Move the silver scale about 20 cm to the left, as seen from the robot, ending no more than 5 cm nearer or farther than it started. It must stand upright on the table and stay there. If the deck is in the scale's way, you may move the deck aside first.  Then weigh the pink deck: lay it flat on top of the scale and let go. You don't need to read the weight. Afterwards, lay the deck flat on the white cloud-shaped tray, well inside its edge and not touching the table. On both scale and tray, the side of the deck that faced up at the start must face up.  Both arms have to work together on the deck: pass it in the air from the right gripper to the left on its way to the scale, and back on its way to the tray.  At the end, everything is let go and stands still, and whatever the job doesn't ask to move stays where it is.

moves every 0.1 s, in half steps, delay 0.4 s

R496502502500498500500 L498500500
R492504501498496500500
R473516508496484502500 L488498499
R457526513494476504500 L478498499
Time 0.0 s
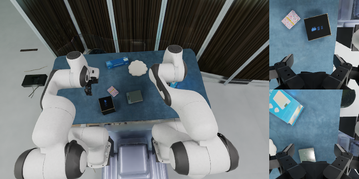C563 R550724374501600500507500400085e558639257 L427727365501600496506496400085e433639250

R432540524492464503500 L466496498
R418546527490454503500 L462496498
R406552530488448505500 L460496498
R408552532486448507500 L458496497
R412550531488450505500 L466496498
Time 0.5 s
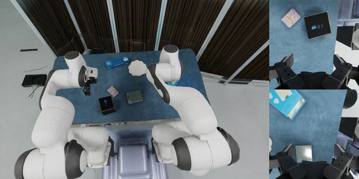C563 R544727375500600496522497402085e559637262 L424726365501600496506496400085e433639250

R412548531488450505500 L474496498
R406550528488448505500 L486498499
R408552530486448505500 L492500501
R408552530488450505500
R410548528488450505500
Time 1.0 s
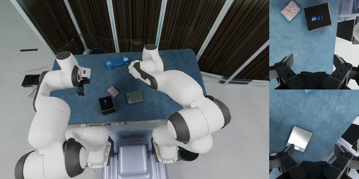C563 R521741382500599485565488425085e556632287 L415725364501600496506496400085e433639250

R410548528488448505500
R410550530486448505500
R410554532486448503500
R410552532488448503500
R412548531488448503500
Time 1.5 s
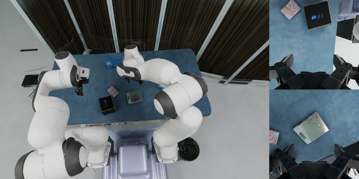C563 R496754389505597475593486466085e545636313 L413725364501600496506496400085e433639250

R412548529488450503500
R412550531486448503500
R410552532486446503500
R410550532488450503500
R412548533488452503500
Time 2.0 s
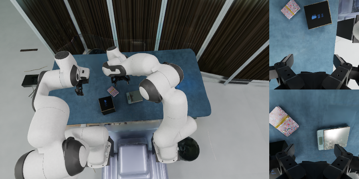C563 R473768396515594469598490517085e530650334 L413725364501600496506496400085e433639251

R432536524490460501500
R447528521494470500500
R471512512496482502500
R486504507498492500500
hold
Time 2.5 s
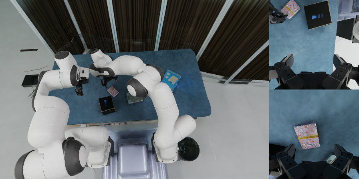C563 R448783403527591468578498563085e514673349 L413725364501600496506496400085e433639251

hold
hold
hold
hold
hold
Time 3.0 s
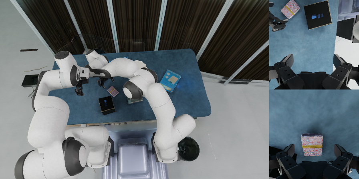C563 R444785405529591470572500569085e509682351 L413725364501600496506496400085e433639251

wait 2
R504508492500498500489
R507516484500496500489
R509528481500498502492
R509526485
R509522489
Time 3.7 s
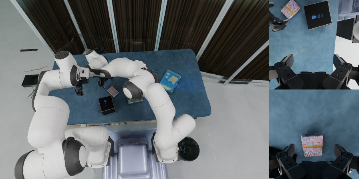C563 R444785405530590470572500569084e509682351 L413725364501600496506496400085e433639251

R507516490500498500500
R505512490
R502506494
R504508496
R506510496
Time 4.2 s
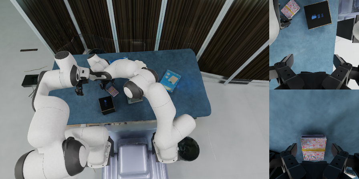C563 R446791401530590470571500571074e510681351 L413725364501600496506496400085e433639251

R506514496
R506512496
R502504500502502500460
R502502500502502500460
R502500500500500500460
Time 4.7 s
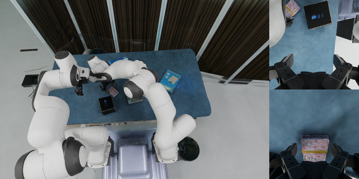C563 R447794399531590470570500571074e510681350 L413725364501600496506496400085e433639251

R502500500500500500460
R502500500500500500460
R502500500500500500460
R502496500500500500460
R502494500
